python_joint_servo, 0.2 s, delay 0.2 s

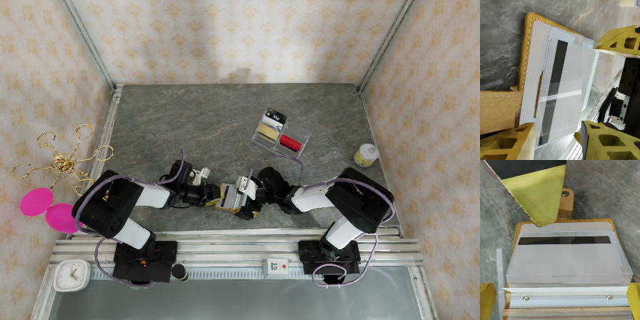R joints 49 91 24 25 -21 -17, 183 -1 26, 18 76 -62, 97 -25 -2, 91. L joints -25 86 18 19 45 -50, 183 63 29, 7 -84 -54, 5 -54 84, 28. Camera -189 15 960, 49 -2 -87, -1 -100 2
right.servo_j([0.849, 1.584, 0.419, 0.431, -0.370, -0.291])
right.gripper.move(0.091)
left.servo_j([-0.433, 1.507, 0.309, 0.338, 0.783, -0.866])
left.gripper.move(0.028)

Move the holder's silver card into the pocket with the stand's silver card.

right.servo_j([0.845, 1.583, 0.431, 0.420, -0.375, -0.301])
left.servo_j([-0.434, 1.509, 0.300, 0.341, 0.773, -0.866])
